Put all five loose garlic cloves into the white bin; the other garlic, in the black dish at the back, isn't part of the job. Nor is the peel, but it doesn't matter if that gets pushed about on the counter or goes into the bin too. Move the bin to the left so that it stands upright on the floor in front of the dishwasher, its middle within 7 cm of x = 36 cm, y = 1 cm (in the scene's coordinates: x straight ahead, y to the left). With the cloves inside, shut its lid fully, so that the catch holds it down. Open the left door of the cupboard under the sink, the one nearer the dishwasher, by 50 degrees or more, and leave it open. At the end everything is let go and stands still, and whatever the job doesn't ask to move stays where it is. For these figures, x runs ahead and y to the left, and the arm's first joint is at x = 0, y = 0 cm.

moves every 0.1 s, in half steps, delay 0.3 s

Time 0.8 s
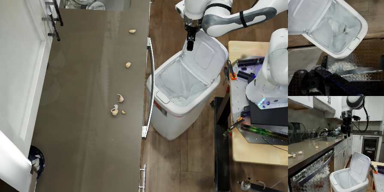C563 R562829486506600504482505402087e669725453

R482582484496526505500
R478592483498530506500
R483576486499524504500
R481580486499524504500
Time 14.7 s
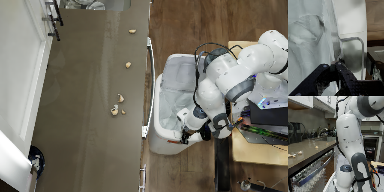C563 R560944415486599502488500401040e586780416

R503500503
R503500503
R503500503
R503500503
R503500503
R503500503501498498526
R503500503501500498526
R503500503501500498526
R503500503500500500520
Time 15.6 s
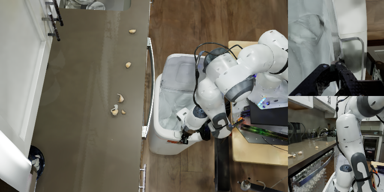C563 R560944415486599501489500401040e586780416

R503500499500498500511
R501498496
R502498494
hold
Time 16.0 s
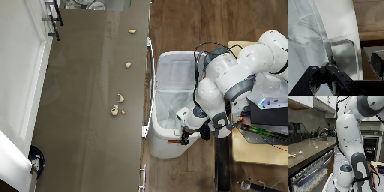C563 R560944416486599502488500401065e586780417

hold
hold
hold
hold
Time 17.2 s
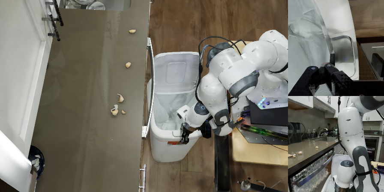C563 R559935416484599500490499401066e589771419

R500388588502494488500
R501388592502494488500
R496378599502492488500
R490364606502492488500
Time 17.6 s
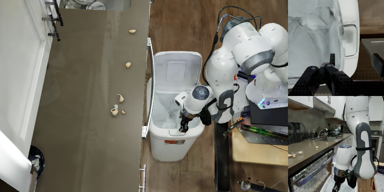C563 R556914424486599500492499400066e599750431

R490356606501492490500
R491352604499490489500
R494354601499490489500
R493356598499490489500
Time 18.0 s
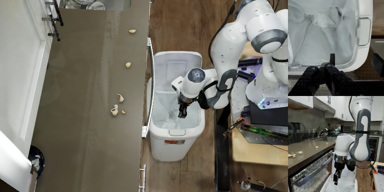C563 R554899438491600501496500400066e611738444

R489360595497492489500
R482364593497492491500
R470368596495492490500
R463372599495492490500
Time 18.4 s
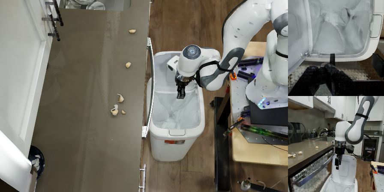C563 R552882452494600501501502400066e628728452

R452378600495494488495
R445384602495492488495
R431394606495494490500
R424404610496496492500
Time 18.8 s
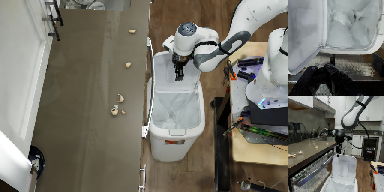C563 R548861468498600502506502400065e643725455

R420426601495498494500
R420448588495498494500
R421464578495498494500
R437480556495498494500
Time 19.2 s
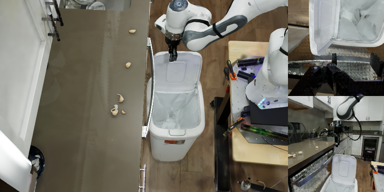C563 R540844483499600502508502400061e644725457

R431488552494500494500
R425490552494500494500
R415488557493500496500
R426492548491500495500
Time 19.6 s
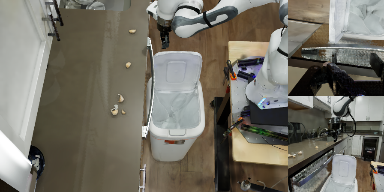C563 R531838495499600503509503400061e637726459

R424496550491500495500
R419498550491500495500
R412496554490500497500
R406498559490500497500
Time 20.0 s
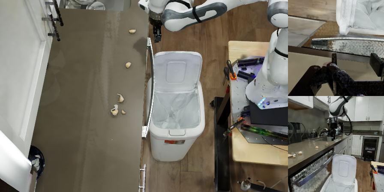C563 R522836502499600504509504401061e629728461

R401498562490498497500
R413500552490498497500
R411510550492498498500
R411520550492500498500
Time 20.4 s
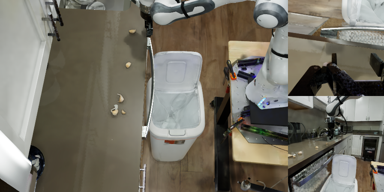C563 R513835510499600504509504400061e619732464

R430520537490500497500
R442536526490498497500
R455546517490498499500
R464542510490498499500
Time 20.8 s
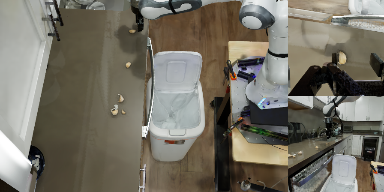C563 R503836518499600504509504401061e610738467

R472542504492500500500
R474538502491500501500
R477534499492500504500
R477526499492500504500
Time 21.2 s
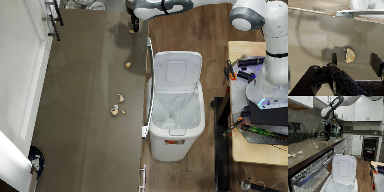C563 R499842520501600504510503401061e604743469

R477524499492500504500
R480522498492500504500
R478524497492500506500
R480522498492500506500
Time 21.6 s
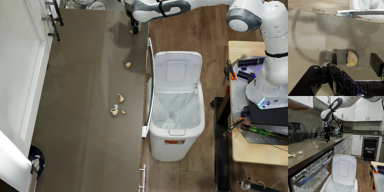C563 R499846521502600503510503401061e602745470

R481522494492500506500
R486522491492498504500
R486518491492498504500
R486514491492500504500
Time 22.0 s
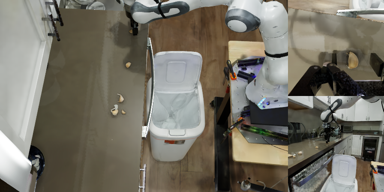C563 R498848521502600503509503400061e601746470

R485510493492500506500
R485508493494500506500
R485508493494500506500
R487508494492500504500
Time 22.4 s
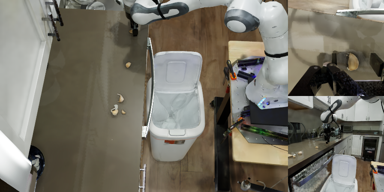C563 R498850520503600503510503401061e600746470

R489506495492500504500
R492506498
R493502502
R495500503
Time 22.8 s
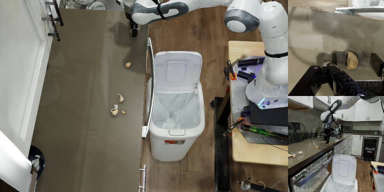C563 R497850520501600501510501400061e600746470

R495498503
R496498501
R496498501
hold
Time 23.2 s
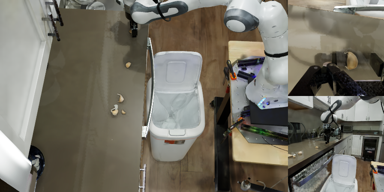C563 R497851520500600499509500400061e600747471

hold
hold
hold
hold
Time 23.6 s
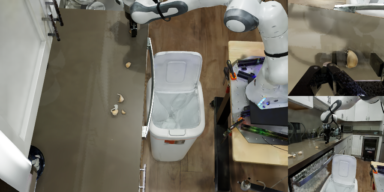C563 R496851520500600500510500400061e600747471

hold
R502500501501500498460
R503500499501500498460
R503500499501500498460
R503500499501500498460
